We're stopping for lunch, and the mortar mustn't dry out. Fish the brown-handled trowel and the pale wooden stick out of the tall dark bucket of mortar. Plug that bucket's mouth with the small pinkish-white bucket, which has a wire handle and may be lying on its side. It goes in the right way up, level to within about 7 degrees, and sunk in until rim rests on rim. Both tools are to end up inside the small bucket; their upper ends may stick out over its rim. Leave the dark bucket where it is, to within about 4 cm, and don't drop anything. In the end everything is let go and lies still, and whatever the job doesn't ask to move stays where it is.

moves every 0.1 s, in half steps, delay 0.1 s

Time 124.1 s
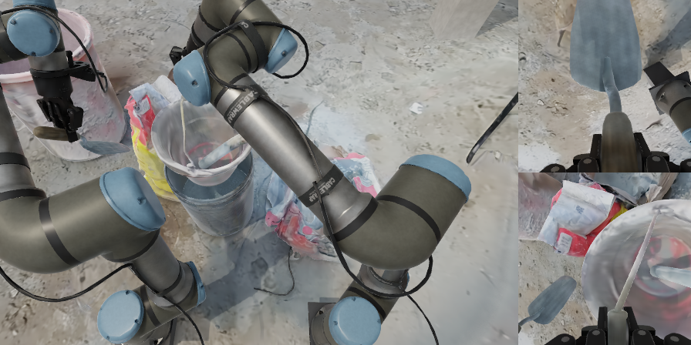C558 R457636399460590515590542486017 L376661375493590458590487458030

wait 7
R500524500
R498548502
R500592504
R498614506
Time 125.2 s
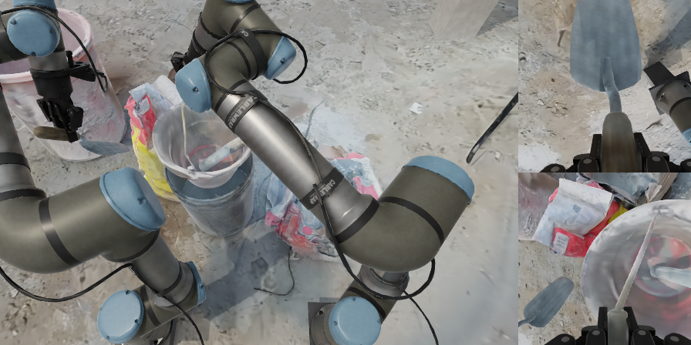C558 R456642399460590515589542486017 L376661375493590458590487458030

R500618502
R500604500
R500580498
R500568498
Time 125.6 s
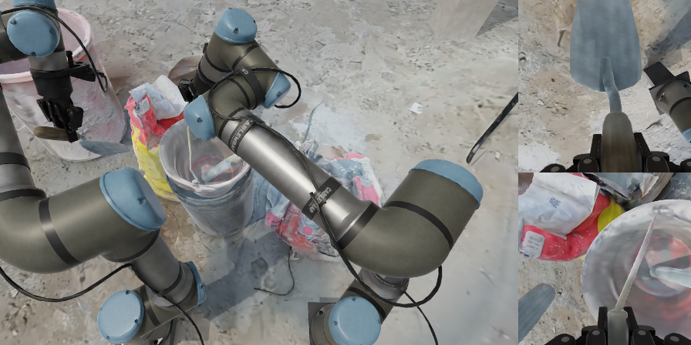C558 R456662400460590515590542486017 L376661375493590458590487458030

R500550500
R500546498
R500526498
R500514498
